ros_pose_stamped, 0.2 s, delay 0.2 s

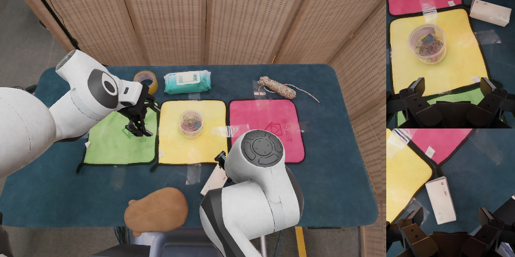R 340 -136 155, 2 -1 -100, -68 -74 -1, 85. L 512 138 140, -8 -49 -87, -99 15 1, 85. Camera 221 -30 829, 37 4 -93, 7 -100 -1
right_pose: {position: {x: 0.3397, y: -0.1361, z: 0.1554}, orientation: {x: 0.931, y: -0.364, z: 0.012, w: 0.002}}
right_gripper: {position: 0.0850}
left_pose: {position: {x: 0.5119, y: 0.1379, z: 0.1398}, orientation: {x: 0.632, y: -0.731, z: 0.165, w: 0.199}}
left_gripper: {position: 0.0850}

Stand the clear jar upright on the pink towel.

right_pose: {position: {x: 0.3378, y: -0.1111, z: 0.1155}, orientation: {x: 0.959, y: -0.285, z: -0.001, w: 0.002}}
left_pose: {position: {x: 0.5531, y: 0.1123, z: 0.1014}, orientation: {x: 0.607, y: -0.730, z: 0.197, w: 0.245}}
